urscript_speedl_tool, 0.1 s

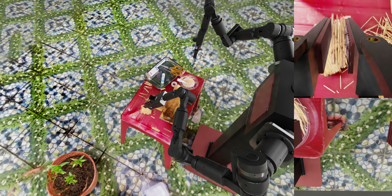R 392 1023 1047, 1 100 -2, 44 2 90, 86. L 4 1130 648, -52 82 23, 41 -1 91, 15. Camera 1192, 1 85 53, 100 -1 0

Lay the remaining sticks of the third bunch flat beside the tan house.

speedl(in_tool([0.000, 0.000, 0.000, 0.00, 0.00, 0.00]), a=5) # right
rq_move(0) # right
speedl(in_tool([-0.192, -0.156, -0.127, -0.11, -0.03, 0.18]), a=5) # left
rq_move(226) # left
